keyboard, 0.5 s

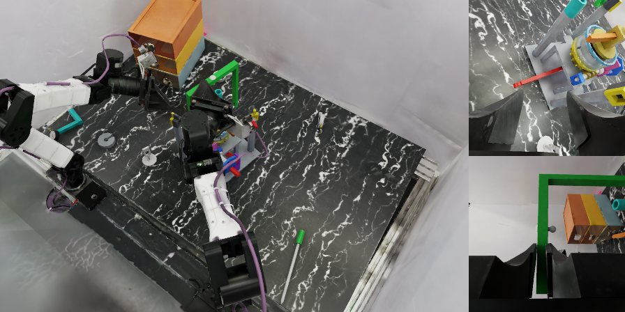R -61 749 662, 29 1 96, 1 100 -1, 14. L -200 946 777, 94 33 12, 28 -50 -82, 60. Camera 1105, 1 85 53, 100 -1 0

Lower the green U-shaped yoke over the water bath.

R> f42 s1 x14 L> x1
